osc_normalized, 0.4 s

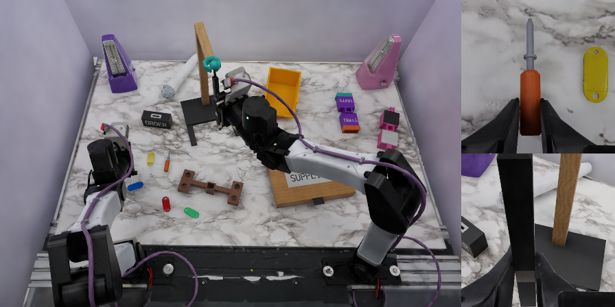R 386 85 251, 85 53 -7, 53 -85 1, 12. L 305 354 66, 84 5 -53, 6 -100 0, 13. Camera -175 60 936, 50 -1 -87, 0 -100 1

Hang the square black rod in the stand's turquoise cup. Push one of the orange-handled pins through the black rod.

[0.073, 0.013, -0.084, 0.017, -0.007, 0.021, 1.00, 0.000, 0.000, 0.000, 0.000, 0.000, 0.000, 1.00]
